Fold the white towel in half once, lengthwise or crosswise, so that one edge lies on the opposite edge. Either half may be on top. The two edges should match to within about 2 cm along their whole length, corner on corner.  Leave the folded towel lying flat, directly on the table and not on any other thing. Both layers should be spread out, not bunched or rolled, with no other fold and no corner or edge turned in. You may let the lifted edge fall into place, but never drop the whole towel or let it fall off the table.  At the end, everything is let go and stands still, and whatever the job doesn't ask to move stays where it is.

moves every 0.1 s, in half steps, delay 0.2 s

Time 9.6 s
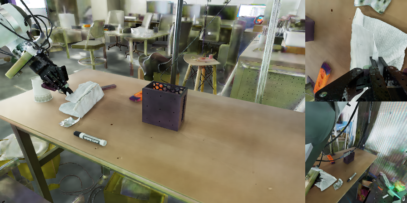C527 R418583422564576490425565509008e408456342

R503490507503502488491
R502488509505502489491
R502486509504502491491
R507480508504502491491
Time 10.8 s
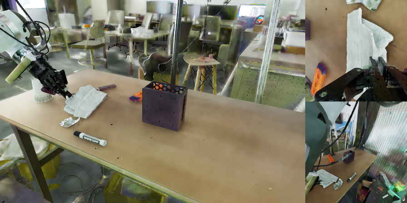C527 R417587423566574490426567510008e407459345

R505490497
R503492497
R501496496
R501498494
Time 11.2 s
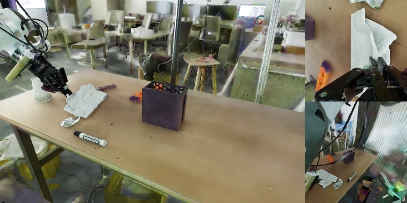C527 R417585424568573490428568511008e407459345

R501500494
R501502494
R501502494
R501502496
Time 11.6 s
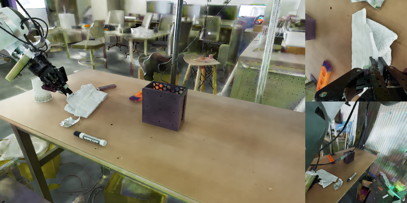C527 R417584424568573490428568511008e407459344

hold
hold
hold
hold
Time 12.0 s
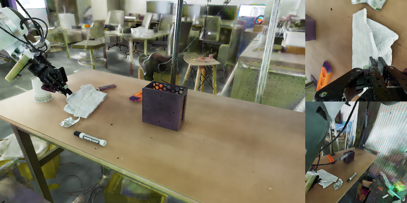C527 R417584423568573490428568511008e407458344

R500502502500500500521
R500502502500500500521
R500502502500500500521
R500502502500500500518
R500502502500500500508
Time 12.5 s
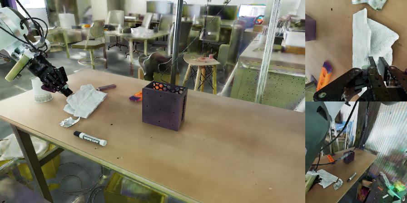C527 R417584423568573490428569511017e407458344

hold
hold
hold
hold
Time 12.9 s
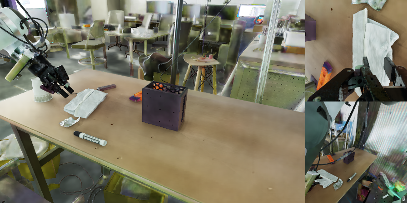C527 R417584423568573490428569511030e407458344

hold
hold
hold
R497474503501500515514
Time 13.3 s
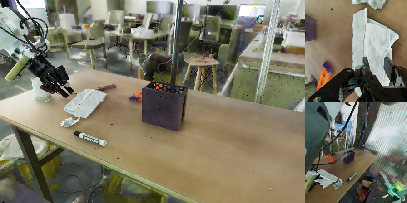C527 R417584423568573490428569511030e407458344

R495444505504500528514
R499416504505498542525
R506394499504496548516
R517386496505496550528
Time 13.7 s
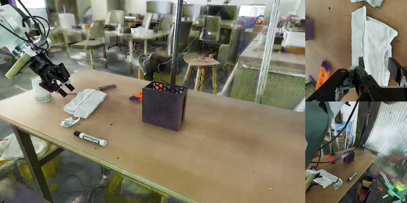C527 R417582425563577491424564513043e409456342

R522390493505496550520
R526398491505494550525
R528406494506494548515
R516436491504494536514
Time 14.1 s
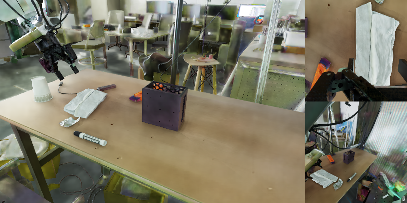C527 R420566427543590493411543516072e415446331

R504464491504492521506
R490488490500492510500
R480500489499492506500
R481502494499494506500
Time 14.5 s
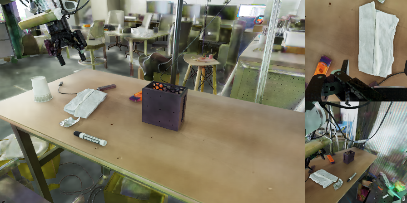C527 R425556427528596496406529517087e418441323

R487500495501496506500
R492496498
R498496498
R500494498
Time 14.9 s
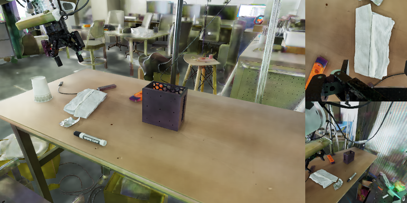C527 R423557427526596496405527515087e418440322

R502496498
hold
hold
hold
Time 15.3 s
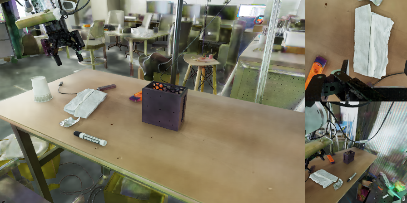C527 R423556426526597496404526514087e418440321

hold
hold
hold
hold
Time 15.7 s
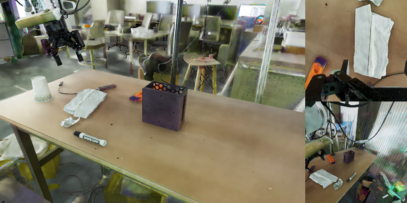C527 R423556426526597496404526514087e418440321

hold
hold
hold
hold
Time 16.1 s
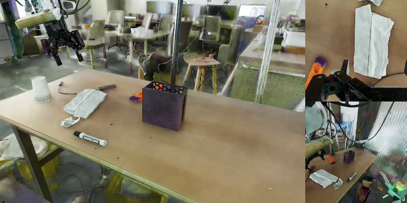C527 R423556426526597496404526514087e418440321

hold
hold
hold
hold
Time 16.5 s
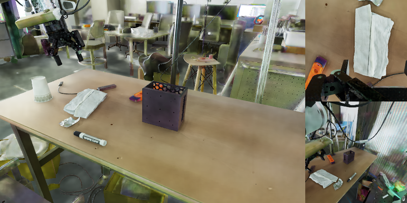C527 R423556426526597496404526514087e418440321

done
